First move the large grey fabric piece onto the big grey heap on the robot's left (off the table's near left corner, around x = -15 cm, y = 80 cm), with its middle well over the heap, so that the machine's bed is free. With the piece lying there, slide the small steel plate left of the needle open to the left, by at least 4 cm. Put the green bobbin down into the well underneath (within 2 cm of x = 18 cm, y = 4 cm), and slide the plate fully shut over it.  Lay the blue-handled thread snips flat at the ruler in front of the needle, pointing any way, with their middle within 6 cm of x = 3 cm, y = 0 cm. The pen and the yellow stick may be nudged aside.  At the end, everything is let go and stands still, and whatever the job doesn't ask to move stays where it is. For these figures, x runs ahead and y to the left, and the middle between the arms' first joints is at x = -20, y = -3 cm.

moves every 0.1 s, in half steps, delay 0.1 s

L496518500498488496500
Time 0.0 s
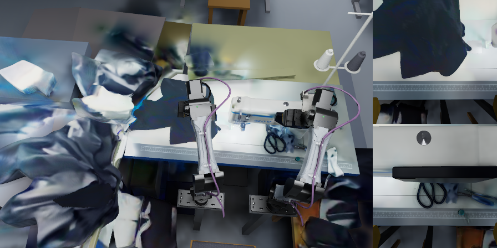C561 R613757401501586551600501495093 L513762411503589546600500492093

L489534500497474493500
L478570501493446484493
L469584503493424479493
L460596505495404474490
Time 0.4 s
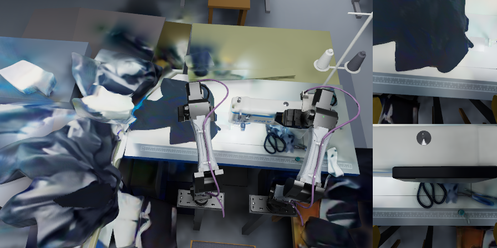C561 R613757401501586551600501495093 L512774410502592538599494510087

L454598510497394473494
L451600513497388475491
L452600515497386475494
L451604518496384476491
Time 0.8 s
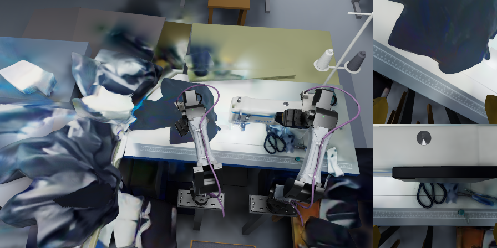C561 R613757401501586551600501495093 L507792409496596529580486558076

L450616516492384473494
L452618515490384474492
L453618512490386474494
L460602514494396476493
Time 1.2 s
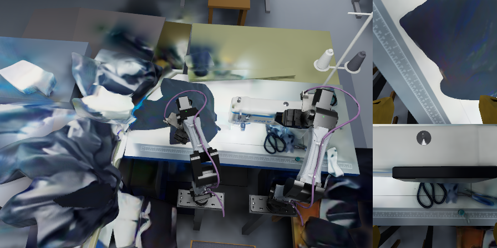C561 R613757401501586551600501495093 L501812410496598518536485592066

L466592511495406478500
L475566509497428484500
L484550507498444486500
L493530503500464489500
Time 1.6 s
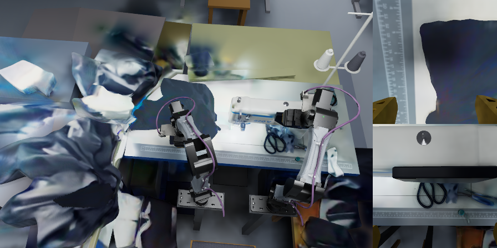C561 R613757401501586551600501495093 L496824412496599513497487599062

L499518498499478492500
L503510492497488493500
L504510489495492494500
L505510487495496494500
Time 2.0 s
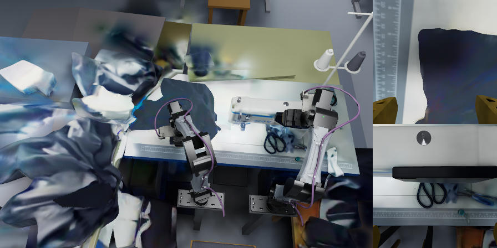C561 R613757401501586551600501495093 L495825414496599514489485598062

L505510487495496494500
L505508487496498495500
L504506489496498495500
L504504494
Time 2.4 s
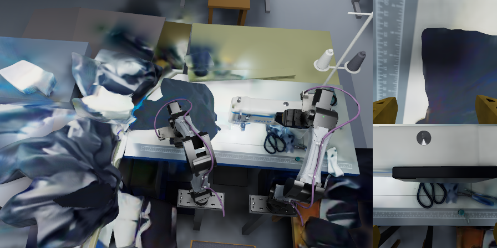C561 R613757401501586551600501495093 L495826413498599514487486598062

hold
hold
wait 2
L499522503
L496544506
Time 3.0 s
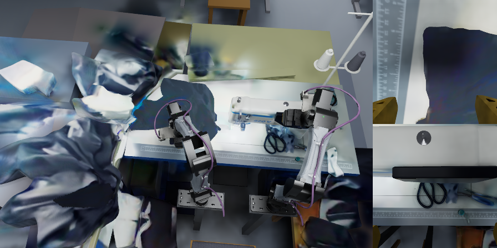C561 R613757401501586551600501495093 L496826413499599513486487598062

L495560509
L493560514
L491546519508502503500
L490538522509502505500
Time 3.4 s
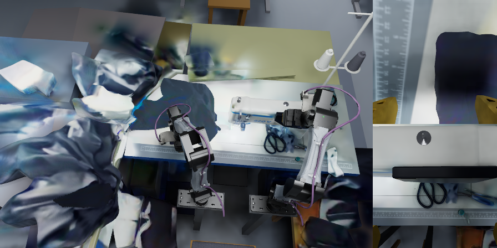C561 R613757401501586551600501495093 L496836411500600509486491599062

L492524521509502505500
L494516516508502503500
L494516516508502503500
L494516516506502504500
L494516516506502504460
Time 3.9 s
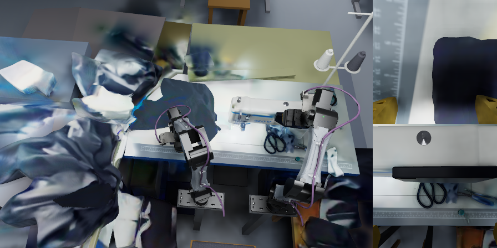C561 R613757401501586551600501495093 L496837412500600509486491599062

L494516516506502504460
L493514519508502503460
L497514503501502502476
L498514501501502502485
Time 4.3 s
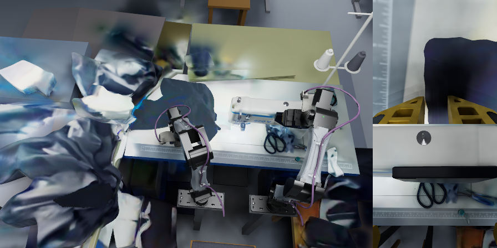C561 R613757401501586551600501495093 L496838413500599512487488598009

L497512503501500502492
L497512503501500502492
L497512503501500502492
L497512503
L497512503
L497512503
L497512503
L497512503
L497512503
L497512503
L497512503
L497512503
L497512503
L497512503
L497512503
L497512503
L493490508503496503492
L488466512506492504492
L477418521511486506492
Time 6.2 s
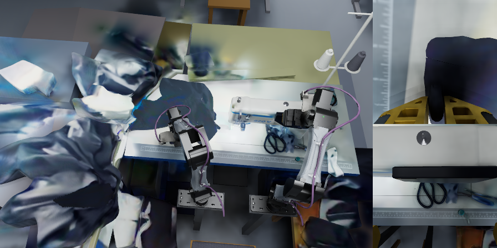C561 R613757401501586551600501495093 L496838413500599512487488598008

L466368533519478507492
L455320542526472508492
L451294548531468510492
L448292545532466512492
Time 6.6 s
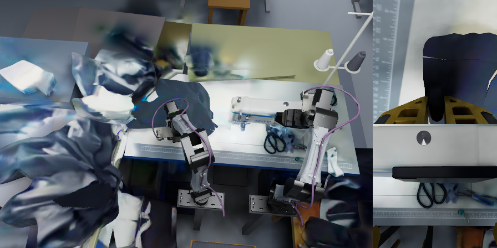C561 R613757401501586551600501495093 L491819419497598519479480596008

L451306528527468512492
L442318513528466514492
L433320508530466517492
L427318509537470523492
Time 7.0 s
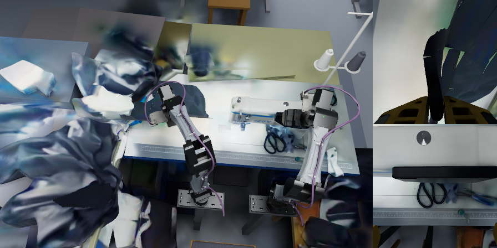C561 R613757401501586551600501495093 L483794426491594534468465588008

L425316514542474529492
L421318516548478533492
L414312519554478537492
L410306525562480540492
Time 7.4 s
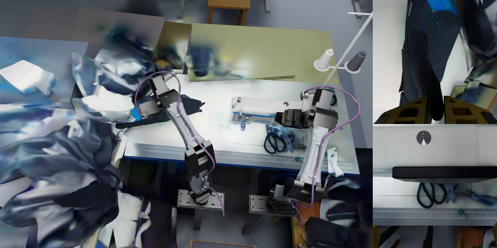C561 R613757401501586551600501495093 L472773430477585548463447576008

L406294534568482544492
L401288538572482549492
L398284537573482550492
L389298530571480551492
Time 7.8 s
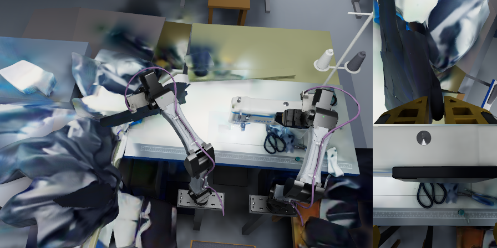C561 R613757401501586551600501495093 L458752434460566564466425557008

L384310524569480550492
L375328515563478548492
L374334506562478549492
L369340491558478551492
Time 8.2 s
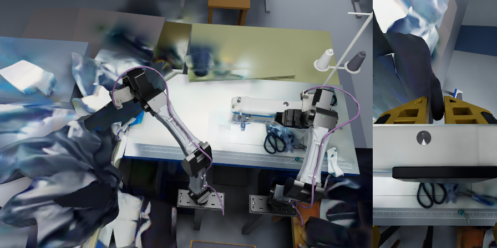C561 R613757401501586551600501495093 L438739435443545569473411536008

L368344478557478553492
L364350465553476555492
L362358457551476554492
L361370449546476554492
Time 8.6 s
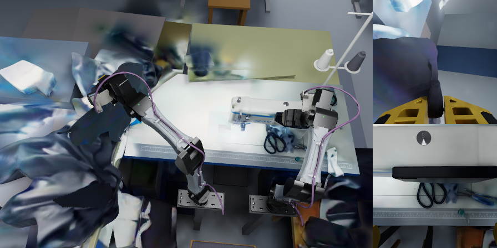C561 R613757401501586551600501495093 L414734429428527564481404519008

L360376442544474555492
L365380434540474554492
L372382424535474554492
L384390412532472551492
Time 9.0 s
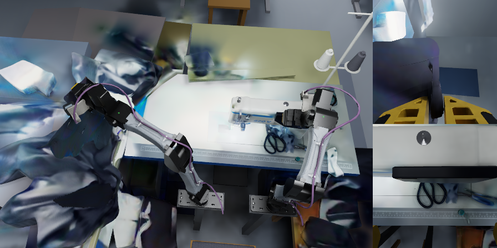C561 R613757401501586551600501495093 L389735419416513553489401508008

L393396403528472549492
L404404390523470547492
L411406375520468544492
L423418363515468537492
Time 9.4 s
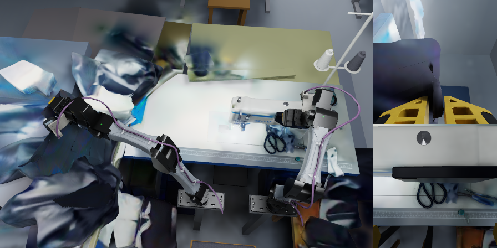C561 R613757401501586551600501495093 L369739404409507542493400502008

L432432359510468533492
L437454370505470526492
L439472383504472523492
L444490415503480521492
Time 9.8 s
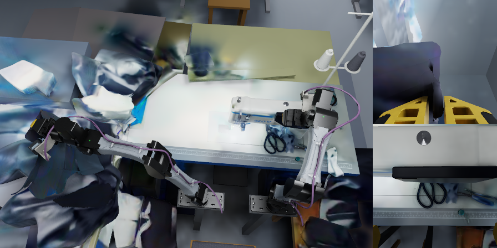C561 R613757401501586551600501495093 L357745382404506527493400500008

L448502442501484517492
L449532466499488512492
L446562478496490506492
L443588486494492501492
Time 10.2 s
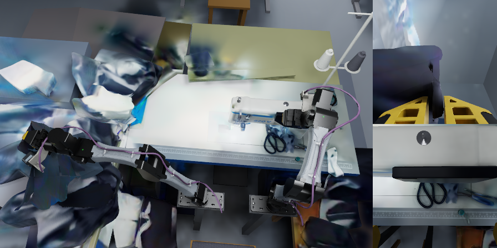C561 R613757401501586551600501495093 L350752377403504523496400498008

L441602496494492496492
L438630504491494491492
L435652507492494488492
L440634507493496494492
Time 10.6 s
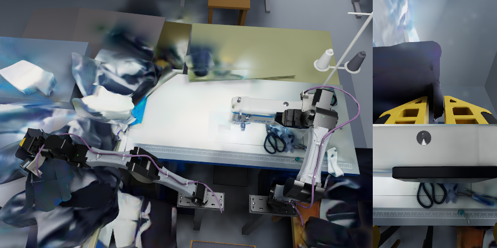C561 R613757401501586551600501495093 L341770377403507522492400499008

L443596506495496504492
L451594504493496499492
L458602504492496497492
L472598502491496491492
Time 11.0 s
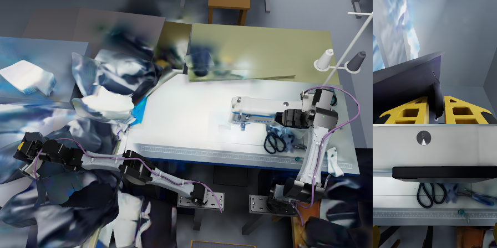C561 R613757401501586551600501495093 L334773378403499522500400496008

L480598500490496487492
L484596498488496483492
L486594498488496483492
L486594498488496483492
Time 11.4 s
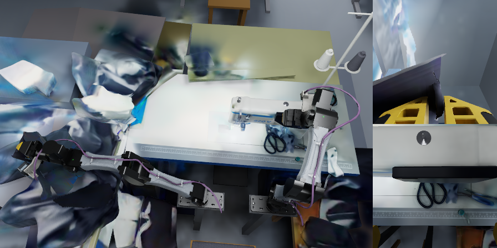C561 R613757401501586551600501495093 L334773378403497522502400496008

L486594498488496483492
L486596498488496483492
L488592497490496483492
L488592499489496481492
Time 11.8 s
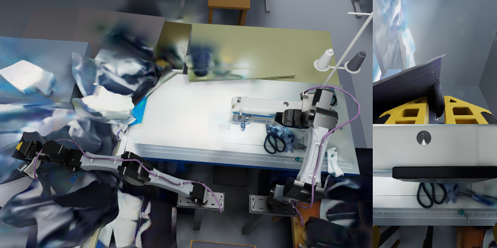C561 R613757401501586551600501495093 L333773378403497522503400496008

L488592499489496481492
L488592499489496481492
L488592497489496481492
L488592499489496481492
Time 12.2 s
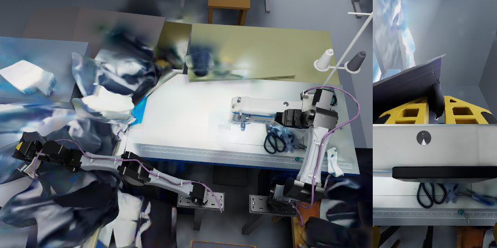C561 R613757401501586551600501495093 L333773378403496522503400496008

L488592499489496481492
L488592499489496481492
L488592497489496481492
L489592496489496481492
L500500500500500500492
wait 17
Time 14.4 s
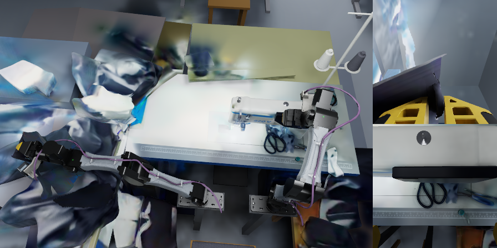C561 R613757401501586551600501495093 L333773378403496522503400496008

hold
hold
hold
hold
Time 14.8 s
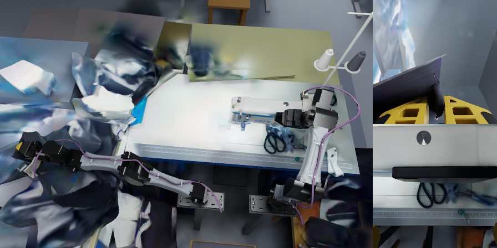C561 R613757401501586551600501495093 L333773378403496522503400496008

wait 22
L500502500500500500524
L500502500500500500525
L500506500499500498520
L499514503
L503470503503502507500
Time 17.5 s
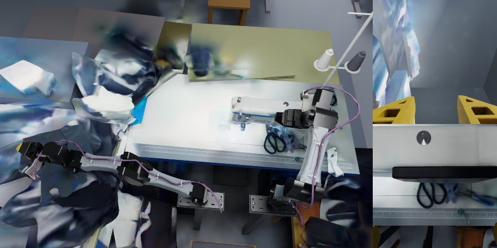C561 R613757401501586551600501495093 L332784378402505521494400498032

L507422501506502519500
L507408501506502524500
L529400502501502517500
L552394503496504511500
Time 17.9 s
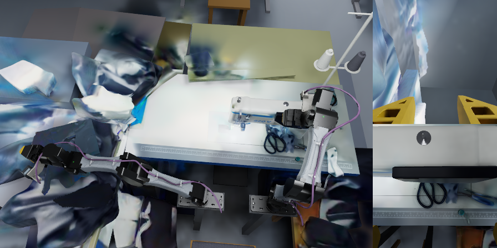C561 R613757401501586551600501495093 L333785378402507521493400499032

L598382504486506498500
L633356508477508493500
L657352513471514489500
L666368522467518484500
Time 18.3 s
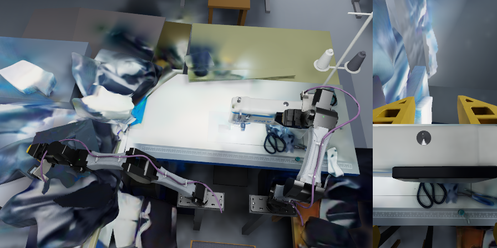C561 R613757401501586551600501495093 L349773376404517521485402508032

L661418535461528480500
L653472543456534476500
L640520553451546478495
L634542560450554481495
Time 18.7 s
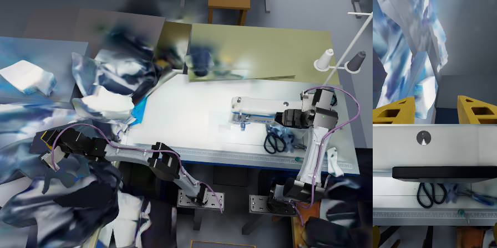C561 R613757401501586551600501495093 L369758379407524529483405525031

L632542570449564490494
L632530574452572500500
L634518578452578506494
L636512579454580510500
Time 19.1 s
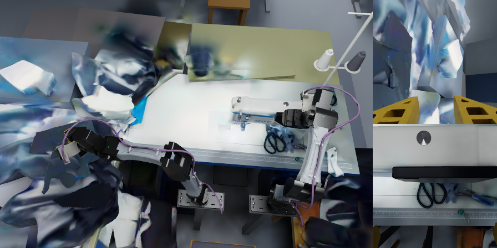C561 R613757401501586551600501495093 L387766388420539546488415551024

L638514578454582510494
L640520577456582509500
L642526572455582507494
L643530569454580505500
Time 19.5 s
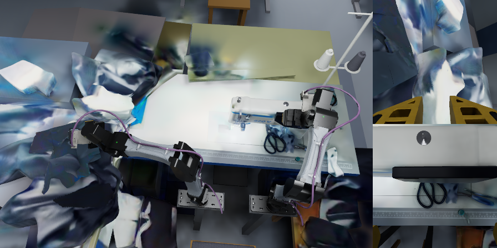C561 R613757401501586551600501495093 L406769400442549564518430570016

L646530566454580505494
L645520564455580507500
L643508559458580508500
L641506555458580508500
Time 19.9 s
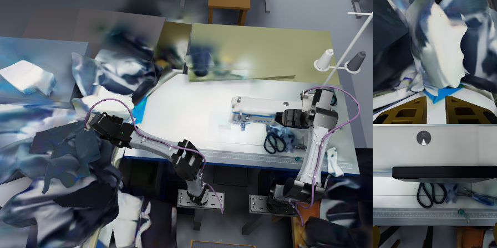C561 R613757401501586551600501495093 L425774411466564569547448571011

L641522551458578504500
L643542545456576500500
R506520493504500500493 L644564536456570494494
R513540485509500500493 L642572528455566492494
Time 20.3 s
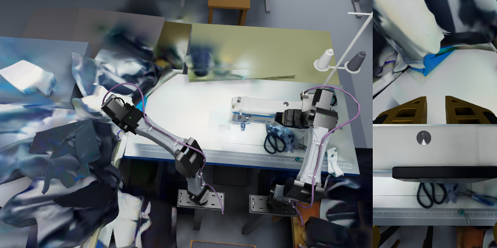C561 R613758401501586551600502495090 L445775421489575566575463555006

R524578471517498499482 L642572519457562491493
R533592466531494497485 L641568516459560492500
R538604468541490495477 L644574508462556489500
R542602477551486490484 L647580504465552485500
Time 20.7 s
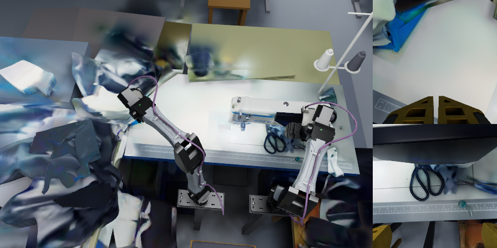C561 R618779390502585552599505489065 L465784428509584553589470533000

R550598489555482486483 L653594495465548481500
R556596492557478481491 L657604489464544479500
R561592494559474476492 L658608486465542476500
R565588493561472470500 L656604487470540476500
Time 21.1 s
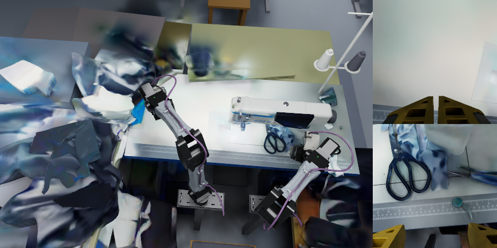C561 R626800382504576564599507486048 L486794430525589539593467515000

R564578495561472464494 L654602492474538477500
R564570500561472460500 L654598497478538475500
R548558524550480456500 L657594502479536472500
R536546545541492451500 L657592502479534472500
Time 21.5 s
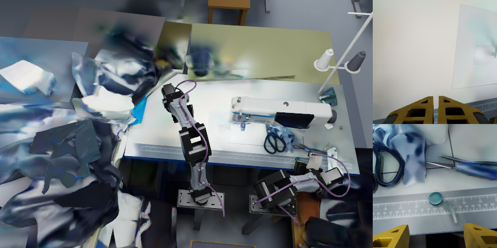C561 R635821376506562579599507487042 L509810430539590520592461498000

R524514564531490453500 L642582500479530472500
R532492571524492465500 L629572495480524474500
R538480566517490479500 L597552491481516478500
R528486558511488491500 L576538488483510481500
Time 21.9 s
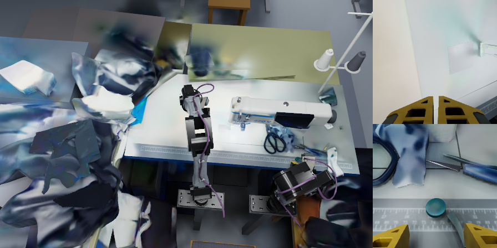C561 R634831384506552585600495495042 L532824432550586505586452482000

R524482539507492492500 L546522486485504487500
R523480527507496492500 L529510487488500488500
R515482515506500493500 L519504485489498490500
R511486510 L517502484487498491500
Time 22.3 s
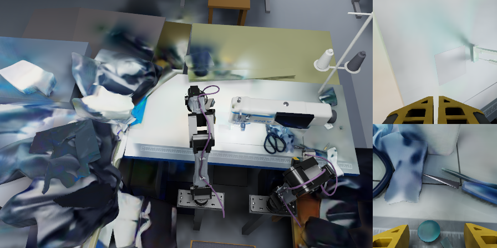C561 R636830388505550586600494498042 L536826433552585503584449480000

R509488509 L516504482487498491500
R509488509 L516504482485498491500
R509490509 L513504481486498493500
R507492506 L510502482489498496500
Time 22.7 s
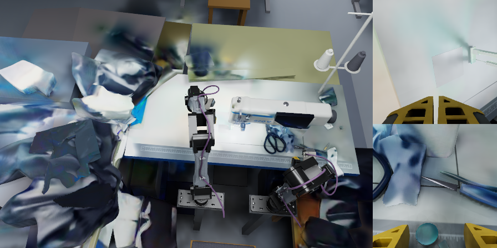C561 R637829388505550587600493498042 L537827433554584502583447482000

R503496503 L509498485492498497500
L505498487493500499500
L502498490
L499498494
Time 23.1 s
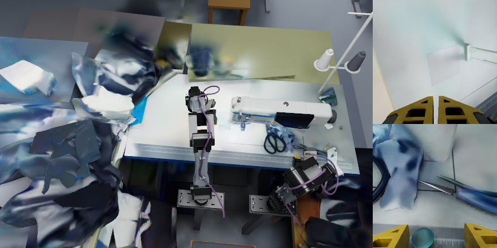C561 R638829389506549587600492498042 L538826431556583500582445484000

L499500498
hold
hold
hold
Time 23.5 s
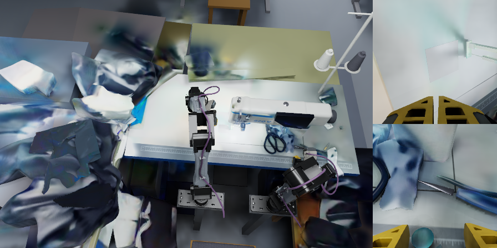C561 R638829389506549587600492498042 L538826430556583498582445485000

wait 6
R496510500498498505500 L517512503
R489520500496496511500 L534524502503500501500
R485528500494496516500 L552540503
R480530500494494516500 L560554502505498502500
R480528500494494516500 L543560503503496503500
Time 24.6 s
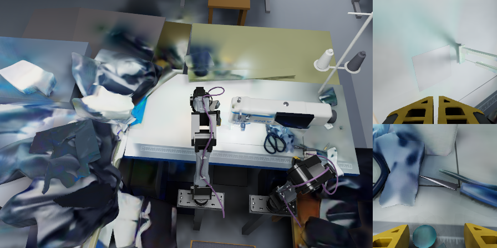C561 R637832389503551586600497498042 L544828430555583497582445483000

R480524500495496513500 L526556508505494502500
R485514500498496510500 L506552513505494502500
R487508499499496507500 L497550512506494504500
R490504498 L495538509505496502500
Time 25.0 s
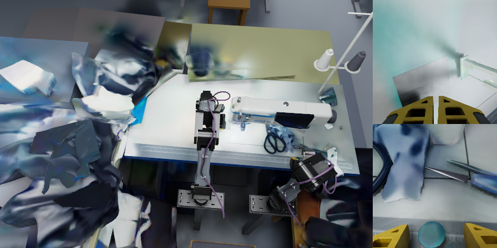C561 R636835389499554584600502500042 L549836430556583497582445483000

R490502498 L494528505505496502500
R488502499 L495518502505498502500
R488502499 L494518501
R488502499 L494518501
